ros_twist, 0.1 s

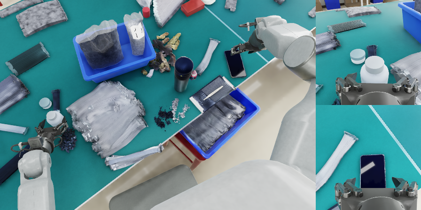R 571 -659 91, 31 -10 -94, -31 -95 0, 88. L 650 271 43, 81 -22 -54, -26 -97 0, 89. Camera 116 1 1051, 36 -17 -92, -42 -91 0

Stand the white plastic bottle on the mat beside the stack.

right_twist: {linear: {x: 0.000, y: 0.000, z: 0.000}, angular: {x: 0.00, y: 0.00, z: 0.00}}
right_gripper: {position: 0.089}
left_twist: {linear: {x: 0.027, y: -0.010, z: -0.022}, angular: {x: 0.00, y: 0.00, z: 0.00}}
left_gripper: {position: 0.089}
